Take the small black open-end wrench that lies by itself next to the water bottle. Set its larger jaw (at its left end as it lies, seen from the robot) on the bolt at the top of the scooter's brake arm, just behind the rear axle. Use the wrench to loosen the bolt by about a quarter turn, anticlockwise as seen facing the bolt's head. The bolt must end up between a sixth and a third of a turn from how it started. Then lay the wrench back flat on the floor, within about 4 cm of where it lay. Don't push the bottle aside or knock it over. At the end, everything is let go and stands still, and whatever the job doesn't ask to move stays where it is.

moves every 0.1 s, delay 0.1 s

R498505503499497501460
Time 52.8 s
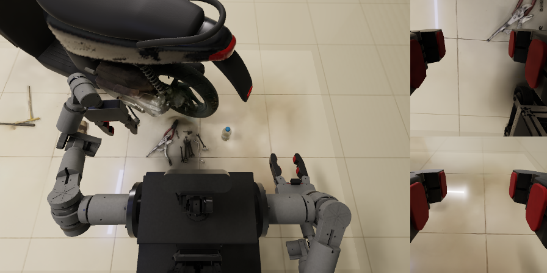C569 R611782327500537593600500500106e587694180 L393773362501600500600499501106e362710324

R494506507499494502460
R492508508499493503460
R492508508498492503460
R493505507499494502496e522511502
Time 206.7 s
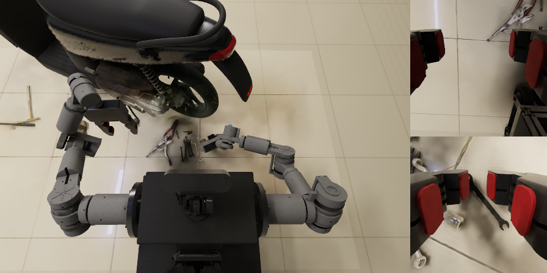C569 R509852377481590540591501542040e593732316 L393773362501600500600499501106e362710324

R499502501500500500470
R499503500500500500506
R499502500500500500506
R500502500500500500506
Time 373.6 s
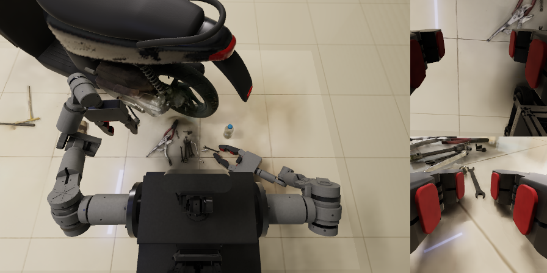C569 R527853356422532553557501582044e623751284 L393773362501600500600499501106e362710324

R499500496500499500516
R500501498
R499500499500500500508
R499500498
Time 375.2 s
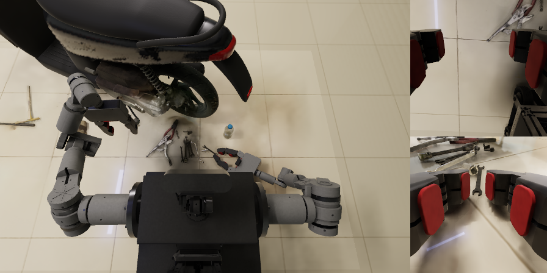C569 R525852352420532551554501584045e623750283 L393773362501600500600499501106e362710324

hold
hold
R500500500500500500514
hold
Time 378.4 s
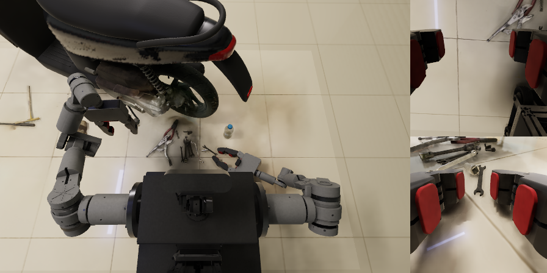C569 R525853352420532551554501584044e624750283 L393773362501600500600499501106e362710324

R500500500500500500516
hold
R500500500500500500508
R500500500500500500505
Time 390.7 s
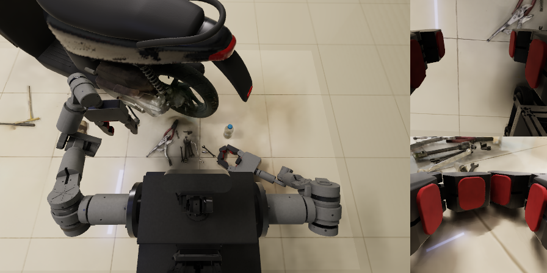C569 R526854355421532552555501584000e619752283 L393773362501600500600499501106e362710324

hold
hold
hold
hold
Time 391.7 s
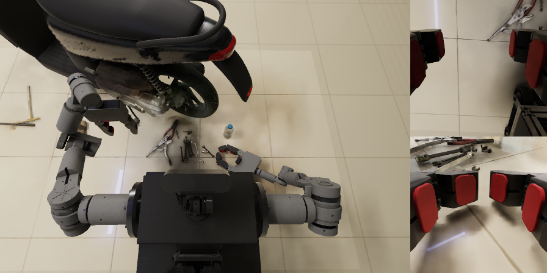C569 R525851354420533551555502584015e625749285 L393773362501600500600499501106e362710324

R500497499500500500526
R499498498500500500513
R499499498
R499499498
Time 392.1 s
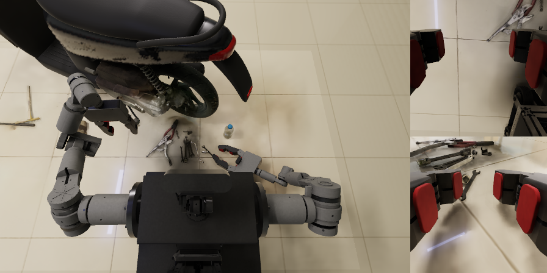C569 R525849354421533551555502584048e629748285 L393773362501600500600499501106e362710324

R499499499500500500509
R499500498500500500506
R499500498
R499500497501500500515
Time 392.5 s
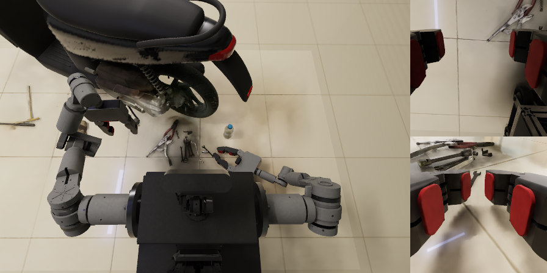C569 R525849353421533551555502584044e629747285 L393773362501600500600499501106e362710324

hold
hold
R500500501500500499516
hold
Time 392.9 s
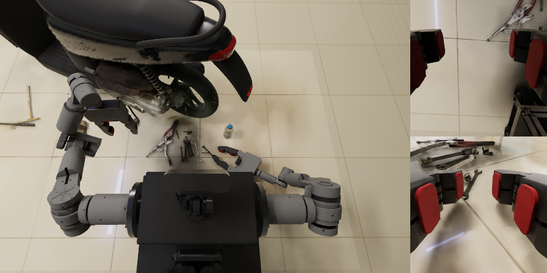C569 R525849353421533552555501584051e629748284 L393773362501600500600499501106e362710324

R500500500500500500506
R500500500500500500511
hold
R499500500500500500511
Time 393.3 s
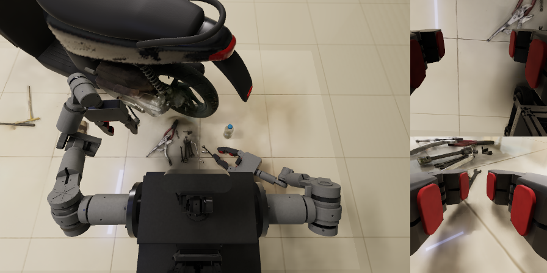C569 R525849353421533552555501583047e629748284 L393773362501600500600499501106e362710324

hold
hold
R500500500500500500515
hold
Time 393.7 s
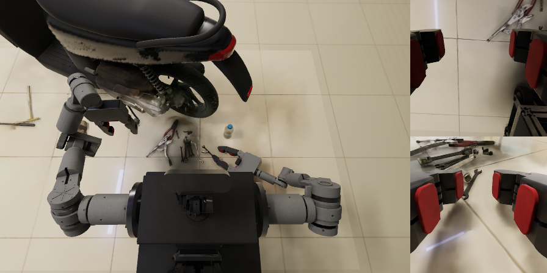C569 R525849353421533552555501584054e629748284 L393773362501600500600499501106e362710324

hold
R500500500500500500516
hold
R500500500500500500509
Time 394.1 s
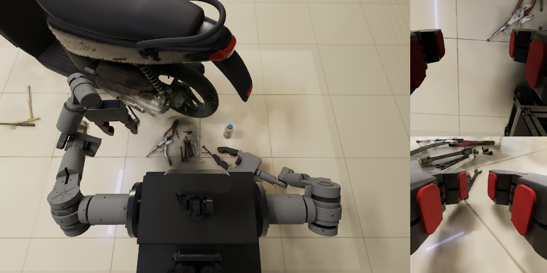C569 R525849353421533552555501584046e629748284 L393773362501600500600499501106e362710324

R500500500500500500506
hold
R500500500500500500515
hold
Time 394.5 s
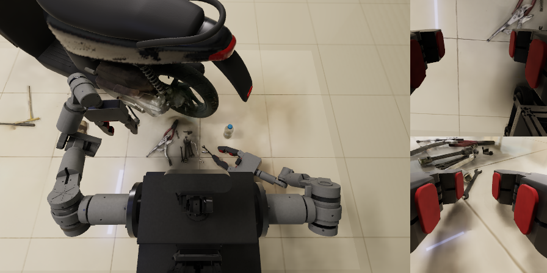C569 R525849353421533552555501584054e629748284 L393773362501600500600499501106e362710324

hold
R500500500500500500517
hold
R500500500500500500506
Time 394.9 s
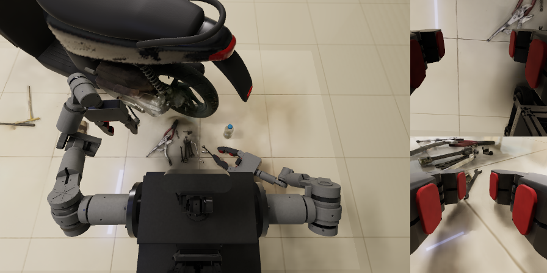C569 R525849353421533552555501584046e629748284 L393773362501600500600499501106e362710324

R500500500500500500511
hold
R500500500500500500510
R500500500500500500505
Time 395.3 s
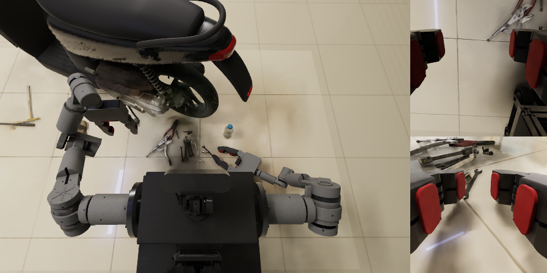C569 R525849352421533552555501584053e629748284 L393773362501600500600499501106e362710324

hold
R500500500500500500514
hold
hold
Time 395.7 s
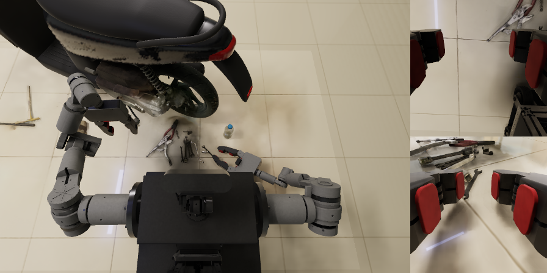C569 R525849352421533552555501584043e629748284 L393773362501600500600499501106e362710324

R500500500500500500517
hold
R500500500500500500505
R500499500500500500513
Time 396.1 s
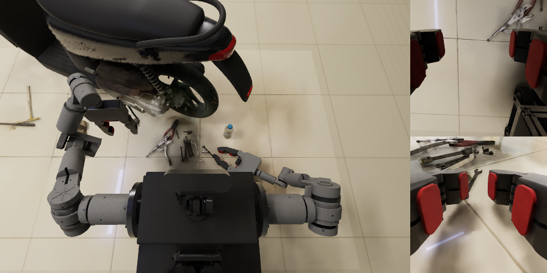C569 R525849352421533552555501584049e630748284 L393773362501600500600499501106e362710324

hold
R500500500500500500507
R500500500500500500506
R500500500
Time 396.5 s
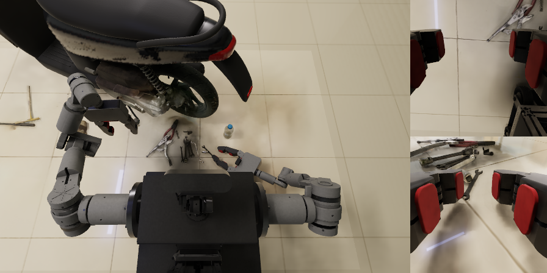C569 R525849352421533552555501584046e630747284 L393773362501600500600499501106e362710324

R500500500500500500514
hold
hold
R500500500500500500514
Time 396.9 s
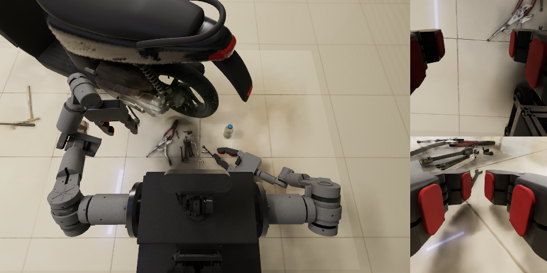C569 R525849352421533552555501584044e630747284 L393773362501600500600499501106e362710324

hold
R500500500500500500505
R500500500500500500512
hold
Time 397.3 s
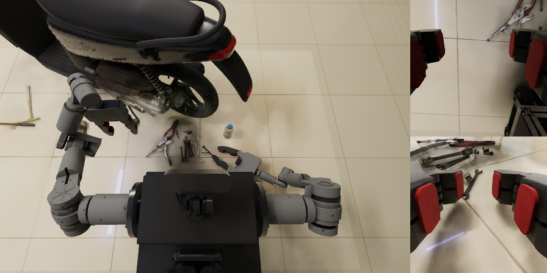C569 R525849352421533552555501584047e630747284 L393773362501600500600499501106e362710324

R500500500500500500512
hold
hold
R500500500500500500514
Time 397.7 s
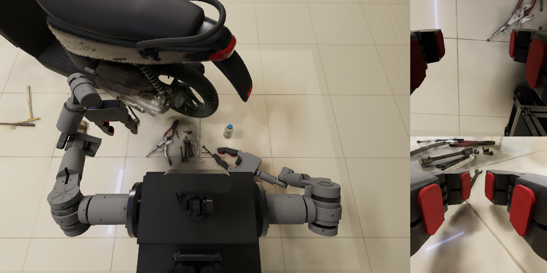C569 R525849352421533552555501584045e630747284 L393773362501600500600499501106e362710324

hold
hold
R500500500500500500516
hold
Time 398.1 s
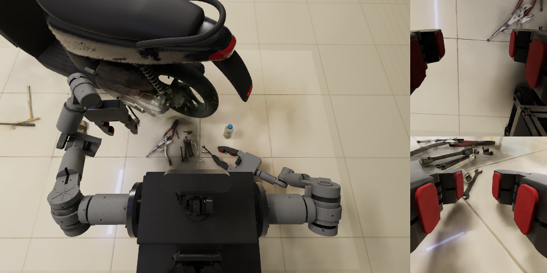C569 R525849352421533552555501584050e630747284 L393773362501600500600499501106e362710324

R500500500500500500508
R500500500500500500506
hold
R500500500500500500515
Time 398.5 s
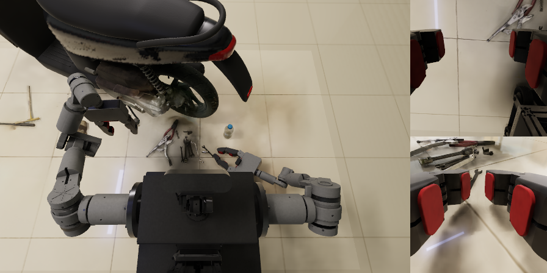C569 R525849352421533552555501584045e630747284 L393773362501600500600499501106e362710324

hold
hold
R500500500500500500514
hold
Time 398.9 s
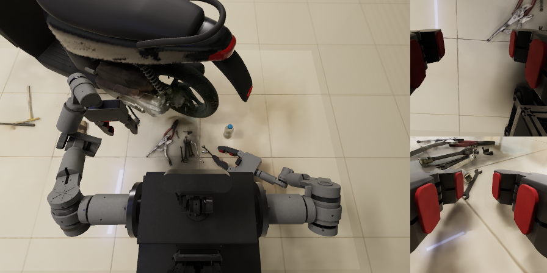C569 R525849352421533552555501584053e630747284 L393773362501600500600499501106e362710324

R501500500500500500505
R501500500500500500513
hold
R500500500500500500509
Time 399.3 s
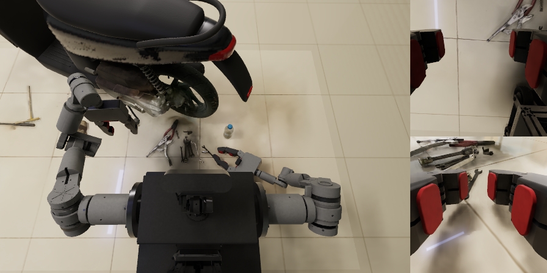C569 R525849352421533552555501584046e630747284 L393773362501600500600499501106e362710324

R499500500500500500506
hold
R500500500500500500515
hold
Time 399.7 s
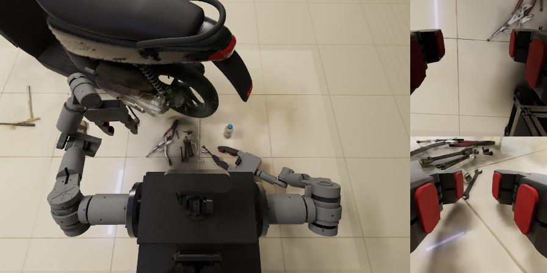C569 R525849352421533552555501584055e630747284 L393773362501600500600499501106e362710324

hold
R500500500500500500516
hold
R500500500500500500509
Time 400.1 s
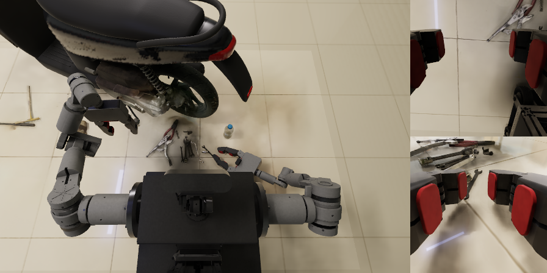C569 R525849352421533552555501584047e630747284 L393773362501600500600499501106e362710324

R500500500500500500507
hold
R500500500500500500514
hold
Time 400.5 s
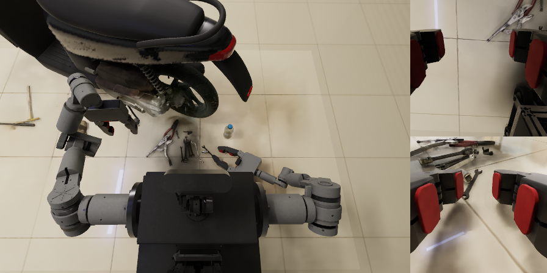C569 R525849352421533552555501584055e630747284 L393773362501600500600499501106e362710324

hold
R500500500500500500518
hold
R500500500500500500506
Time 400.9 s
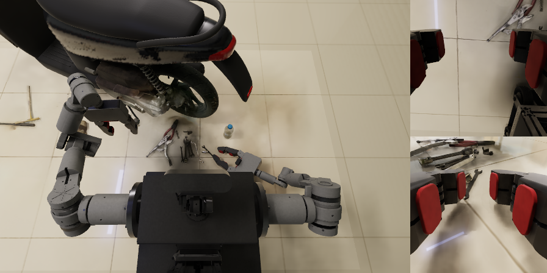C569 R525849352421533552555501584046e630747284 L393773362501600500600499501106e362710324

R500500500500500500511
hold
R500500500500500500512
hold
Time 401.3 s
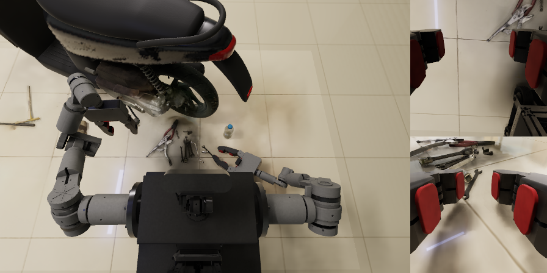C569 R525849352421533552555501584054e630747284 L393773362501600500600499501106e362710324

hold
R500500500500500500514
hold
hold
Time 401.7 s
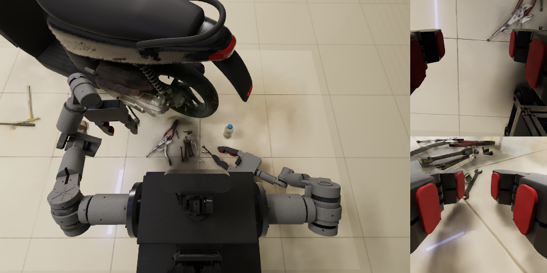C569 R525849352421533552555501584044e630747284 L393773362501600500600499501106e362710324

R500500500500500500516
hold
R500500500500500500509
R500500500500500500506
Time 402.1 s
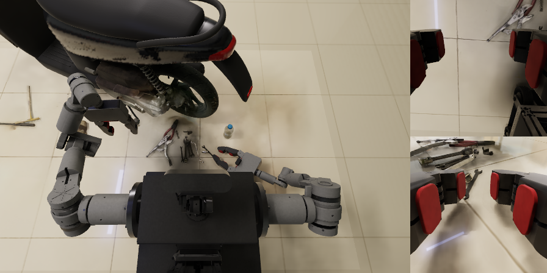C569 R525849352421533552555501584052e630747284 L393773362501600500600499501106e362710324

hold
R500500500500500500514
hold
hold
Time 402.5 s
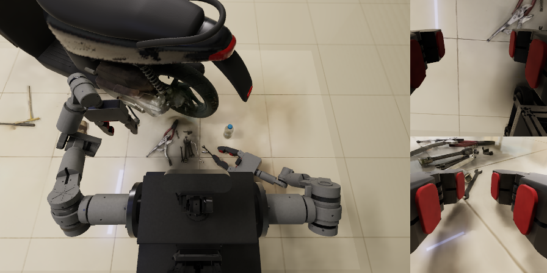C569 R525849352421533552555501584043e630747284 L393773362501600500600499501106e362710324

R500500500500500500517
hold
R500500500500500500506
R500500500500500500511
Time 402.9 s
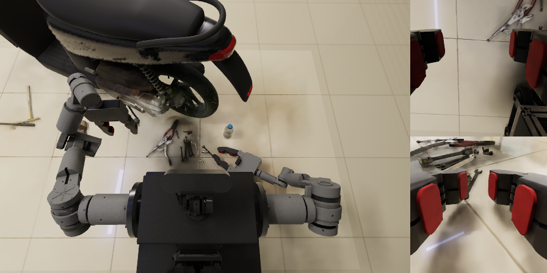C569 R525849352421533552555501584050e630747284 L393773362501600500600499501106e362710324

hold
R500500500500500500514
hold
hold
